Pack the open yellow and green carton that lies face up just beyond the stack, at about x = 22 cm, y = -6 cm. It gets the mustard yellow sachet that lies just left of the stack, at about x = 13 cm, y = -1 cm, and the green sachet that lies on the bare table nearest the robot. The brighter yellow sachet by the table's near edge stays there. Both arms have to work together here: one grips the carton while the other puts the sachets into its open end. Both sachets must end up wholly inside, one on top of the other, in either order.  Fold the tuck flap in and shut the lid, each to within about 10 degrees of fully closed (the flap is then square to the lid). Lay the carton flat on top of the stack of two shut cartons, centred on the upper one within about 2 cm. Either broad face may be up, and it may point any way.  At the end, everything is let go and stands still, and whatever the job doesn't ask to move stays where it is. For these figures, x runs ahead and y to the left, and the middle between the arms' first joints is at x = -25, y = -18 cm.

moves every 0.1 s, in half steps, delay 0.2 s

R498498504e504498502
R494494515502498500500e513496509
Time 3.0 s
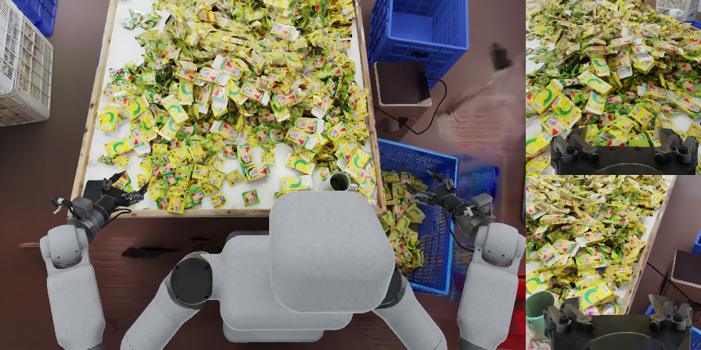C572 R627741332470559575594504534088e621713187 L406739328529557577593501465088e409707184

R486490533502496500500e528490521
R478486550504494500500e543484533
R469484563504492500500e551478546
R458482574504490500500e560474557
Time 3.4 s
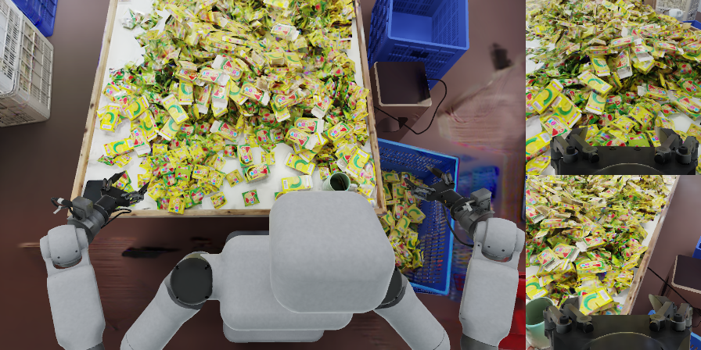C572 R625738337469558576593503536088e625711190 L406739328529557577593501465088e409707184

R447480583504488500500e565470572
R434482589504488500500e567466584
R423486594504488502500e566462598
R407492594502488504500e564458612
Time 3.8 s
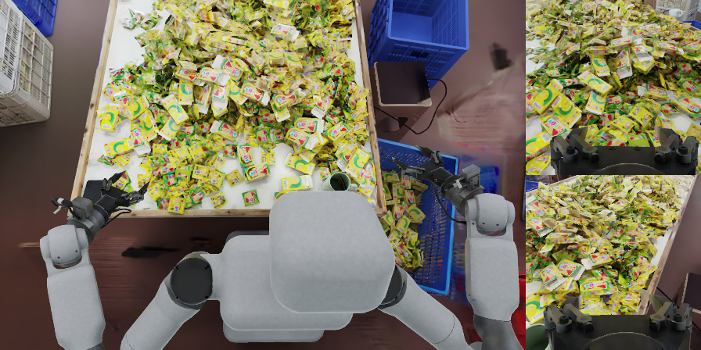C572 R615734353464555575591502542088e637706204 L406739328529557577593501465088e409707184

R397500593498488504500e557458625
R384508588496488504500e549458638
R374516581492490503500e536456645
R364530569488490503500e523458653
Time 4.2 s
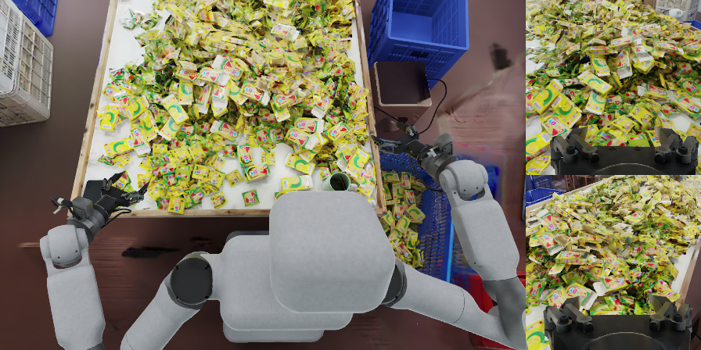C572 R596732373456553573587504549088e649698227 L406739328529557577593501465088e409707184

R357542557486490500500e507462658
R356550545486490496500e493466658
R354558528485490494500e477468656
R358566512483492492500e461470653
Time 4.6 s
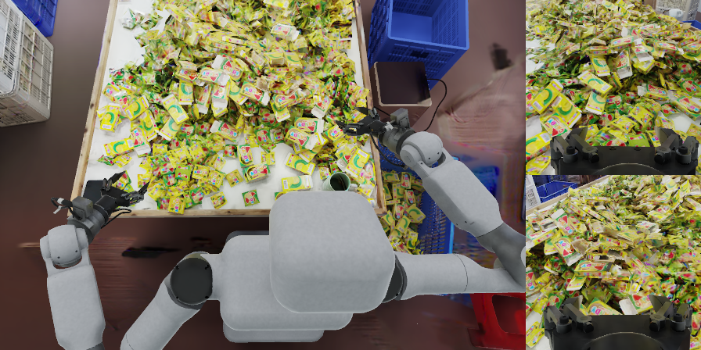C572 R568738387451558565584510554088e653689258 L406739328529557577593501465088e409707184

R362574497481494490500e448476647
R371584482479494486500e436480640
R381584469482492484500e428486627
R394582460482492484500e423490614
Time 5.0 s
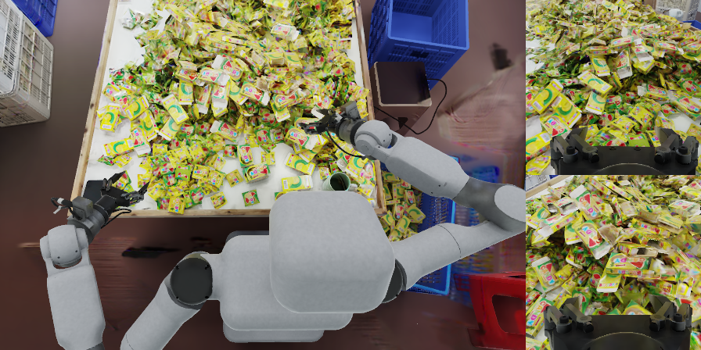C572 R539752389453569555582512556088e645684289 L406739328529557577593501465088e409707184

R407578451484494482500e418492602
R421572449486494480500e418496588
R434566444488494481500e421498576
R447558448490494481500e427500560
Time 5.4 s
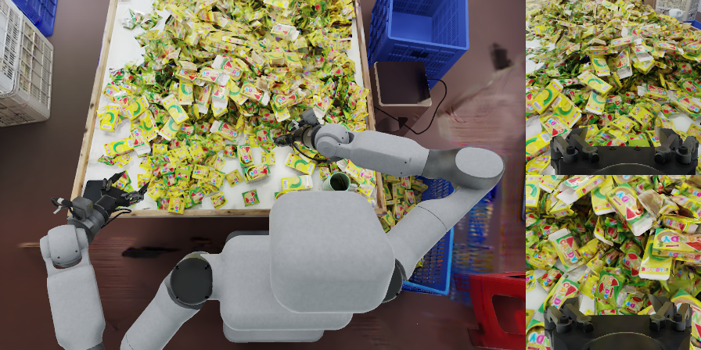C572 R517768381459580544581509559088e629682311 L406739328529557577593501465088e409707184

R459548453492494483500e436502549
R470538462493496487500e448502536
R481530472495498491500e463502524
R490518483499498494500e478502514
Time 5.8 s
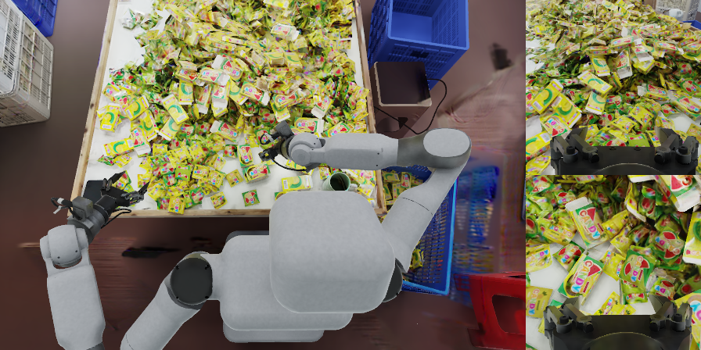C572 R507779371468587537579503561088e615681323 L406739328529557577593501465088e409707184

R499508494e491502505
R500504496
R500504498
hold
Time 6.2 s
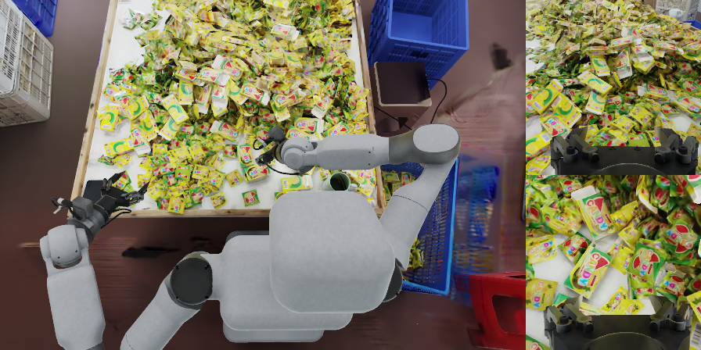C572 R505781368471589536578501562088e611682326 L406739328529557577593501465088e409707184

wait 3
R496504500498504500481 L508506505498500500475
R490506501498508500481 L517514512498502502475
R486506502500510500486 L527518515498504502482e483462508
R486506502500510500500e470488515 L527518515496504502500e481452508
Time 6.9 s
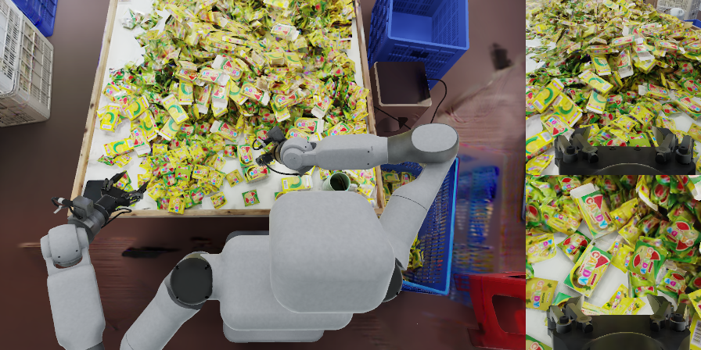C572 R504782368472589536579501561078e610682327 L406740329528558577594501465074e408706185

R486506500498510500500e468486515 L525522511494504501500
R487504505500510500500 L523516513
R487506507500510500500 L525518513496502500500e483466512
R490506501500508500500 L521514510e483456512
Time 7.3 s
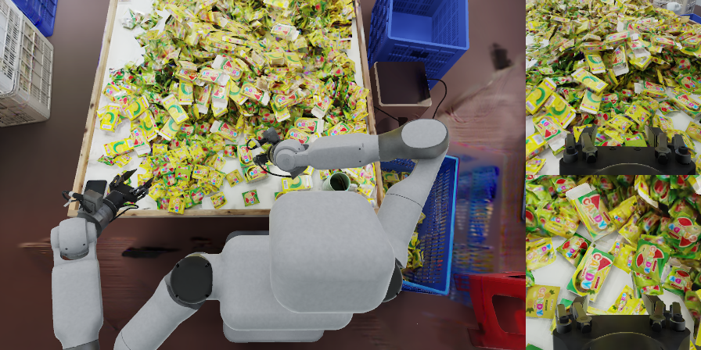C572 R502784368475589537584501555069e604681330 L411744332529559575593502463063e405700187

R488504503500508500500 L521516508496504502500
R486504502498510500500 L521518510
R484506502500510500500 L525518513496502502500
R483504504500510500500 L525518513496502500500e479468522
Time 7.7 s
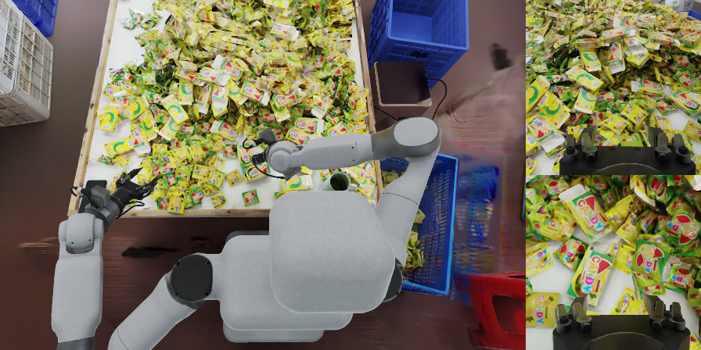C572 R500786368478590538587501549069e600683332 L414746334529561574593501462063e402695189

R484506500498510500500 L527516515496504500500e477462526
R483504504500510502500 L523520511494504501500
R486506502500510502500 L525518513
R490506501498508500500 L521514510498502502500
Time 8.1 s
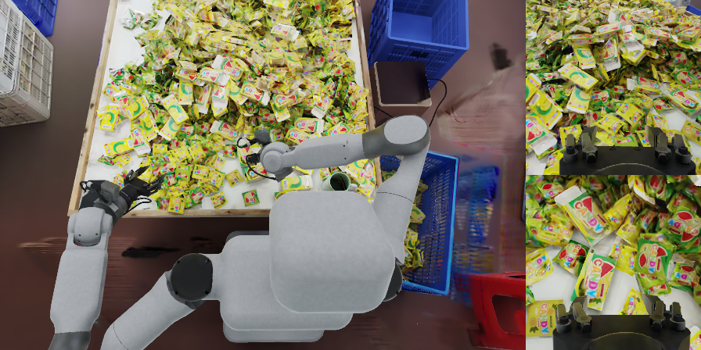C572 R497787368481590539591501542069e595685334 L419750338530563571592501461063e398691194

R488504503498508500500 L523514509496504500500
R485504504500510500500 L523514513e481486524
R484506502500512500500 L523518515496502502500e481486526
R484506500500510500500 L523520511
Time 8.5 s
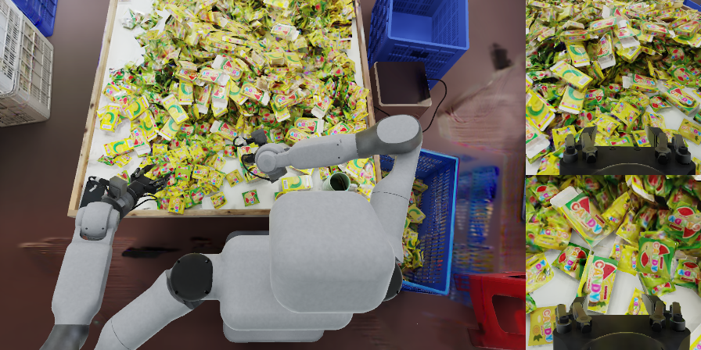C572 R496789369484590539593501537069e592686335 L422753340531564570591501459063e395691197

R486506502500510500500 L525516513496504502500
R486506502498510500500e483526504 L525518511
R486506502498510502500e485526504 L523516513
R488506503498508502500 L521516510496502500500
